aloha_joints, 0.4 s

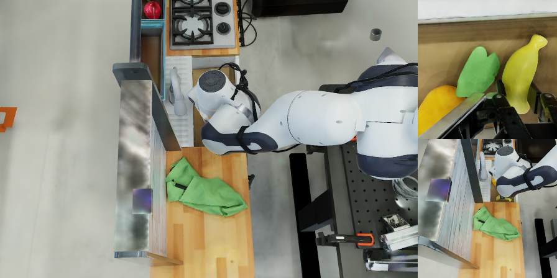R joints -2 94 -26 -57 43 140 -36, 626 -230 -69, -4 0 -100, 0 100 0, 26. Camera 643 230 1148, 0 -33 -94, -100 -1 0
[-0.039, 1.637, -0.457, -0.992, 0.752, 2.440, -0.627, 0.30]

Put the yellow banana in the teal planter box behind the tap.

[0.034, 1.372, -0.473, -1.300, 0.774, 2.450, -0.705, 0.00]
